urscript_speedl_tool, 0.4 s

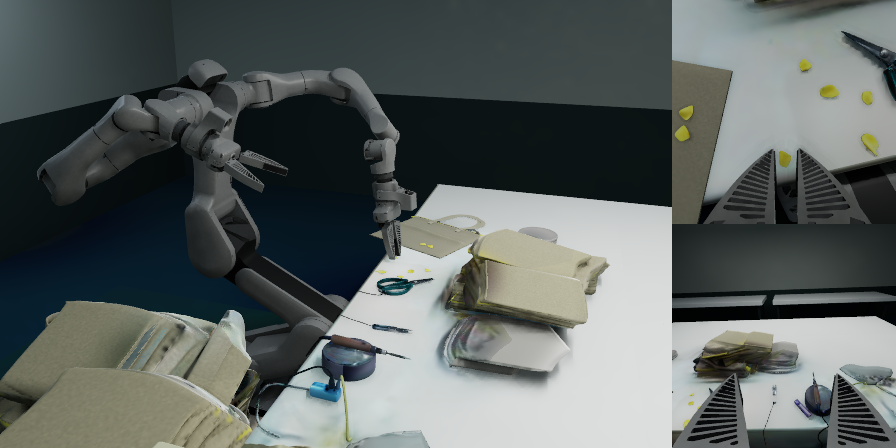R -152 423 1473, 87 38 -31, -35 3 -94, 119. L 187 790 1888, 15 98 -9, -54 1 -84, 27. Camera 808, 0 34 94, 100 0 0

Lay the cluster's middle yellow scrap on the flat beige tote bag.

speedl(in_tool([0.000, 0.000, 0.000, 0.00, 0.00, 0.00]), a=5) # right
rq_move(2) # right
speedl(in_tool([0.000, 0.000, 0.002, 0.00, 0.00, 0.00]), a=5) # left
rq_move(197) # left
